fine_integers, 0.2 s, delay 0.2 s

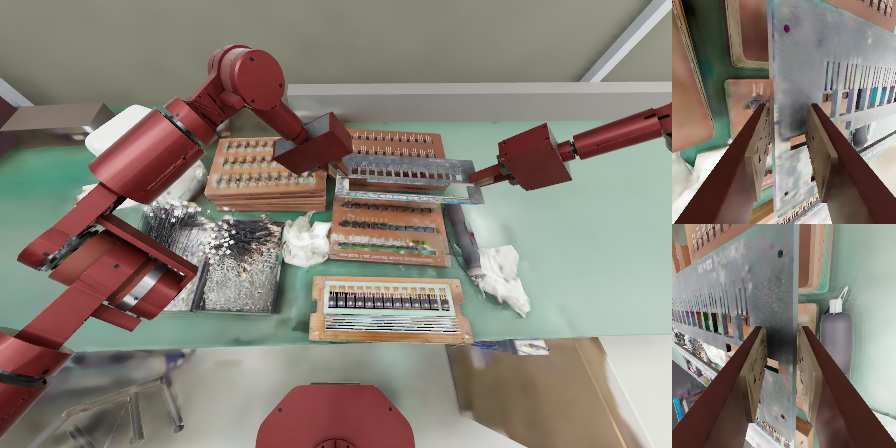R 743 -331 135, 21 59 -78, -6 -79 -61, 17. L 766 -9 136, 13 -53 -84, -6 -85 53, 20. Base. Head 0 61. Camera 398 1 547, 48 -1 -87, 0 -100 0
74314,-33065,13534,-24748,1711,-2370,1729,76620,-929,13635,25729,-308,1974,1991,0,0,0,1,10641

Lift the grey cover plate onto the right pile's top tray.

74304,-33042,13536,-24739,1720,-2357,1391,76613,-943,13640,25725,-305,1971,1798,1978,-1,0,0,10636
